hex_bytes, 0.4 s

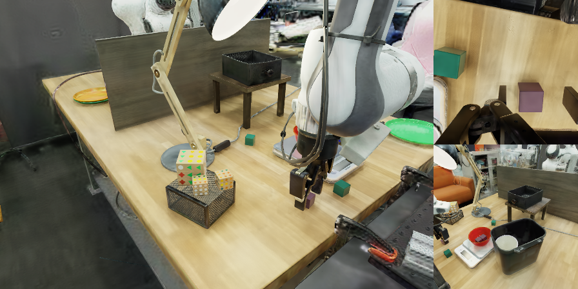R 187 408 484, 1 100 -2, -69 0 -72, 65. Camera 433, -1 49 87, 100 2 0

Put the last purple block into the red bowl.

8018007FE7F57FE7FBC0B
